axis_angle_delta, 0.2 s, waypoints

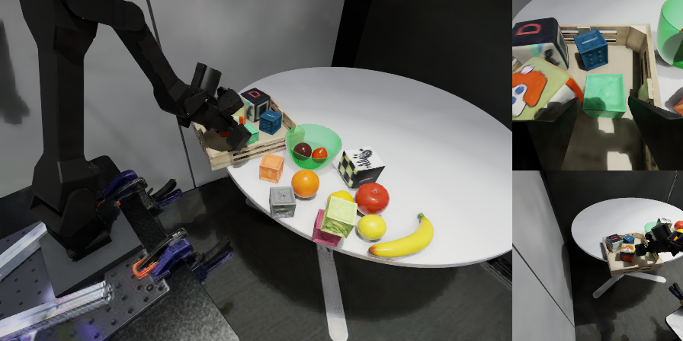R 442 108 66, 75 0 -67, -10 -99 -12, 61. Camera 73 -383 501, 47 53 -70, 75 -66 0

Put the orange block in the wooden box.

position: 0.0 0.0 1.5; rotation: 0.08 0.61 -0.79 2.0; gripper: 6.1
